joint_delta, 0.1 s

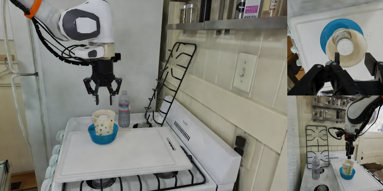R joints 2 -13 14 -137 3 125 128, 450 122 228, 2 -1 -100, 90 -43 2, 46. Camera 260 -548 490, 44 84 -32, 89 -45 5

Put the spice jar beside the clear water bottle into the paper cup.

R499475495548511418490501
